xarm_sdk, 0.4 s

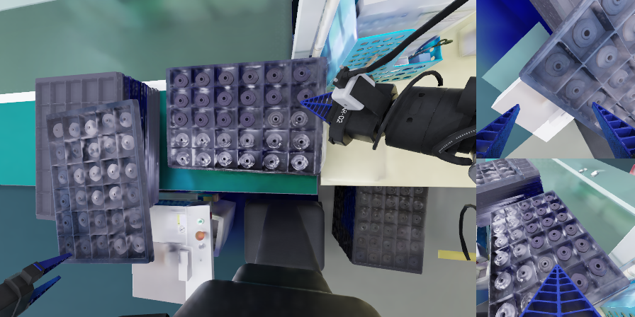R 404 -54 282, 32 79 -52, 92 -40 -4, 0. L 3 570 289, 20 -6 -98, 76 -62 19, 103. Camera 295 -2 721, -1 20 -98, -1 -98 -20
right.set_servo_cartesian([403.6, -53.9, 282.3, -176.0, -58.7, 63.2])
right.set_gripper_position(0)
left.set_servo_cartesian([3.2, 570.1, 288.7, 168.7, -4.2, 51.6])
left.set_gripper_position(850)

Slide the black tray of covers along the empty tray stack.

right.set_servo_cartesian([406.7, -41.5, 282.2, -176.4, -59.3, 64.2])
left.set_servo_cartesian([4.7, 570.2, 280.4, 168.8, -4.2, 51.5])
